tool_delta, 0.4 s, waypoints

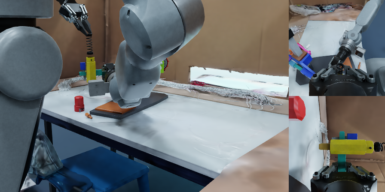R -144 171 1048, -34 -1 94, -2 -100 -2, 20. L -184 32 992, 55 73 -41, -64 4 -77, 20. Camera 272, 0 24 97, 100 -1 0

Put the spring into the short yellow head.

R500500500500500500480 L498500502500500500480
